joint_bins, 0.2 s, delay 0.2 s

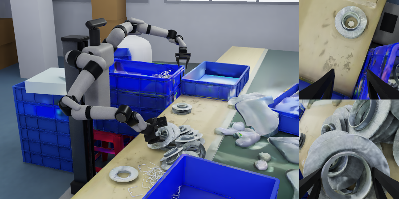R joints 6 56 13 -114 68 57 -34, 461 -243 83, 45 74 -50, 41 -67 -62, 69. L joints -52 94 -48 -86 33 -9 -79, 379 457 238, 13 -45 -88, -96 -28 0, 44. Camera 921 -1651 801, -32 88 -34, 94 35 0

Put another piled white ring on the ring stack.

116 124 121 115 134 141 147 161 128 128 128 128 128 128 128 128
